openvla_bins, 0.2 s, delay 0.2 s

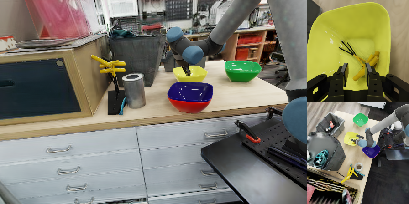R 202 -180 915, 38 44 82, 25 80 -54, 28. Camera 397, -8 -87 -48

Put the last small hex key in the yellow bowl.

122 120 114 128 128 128 88
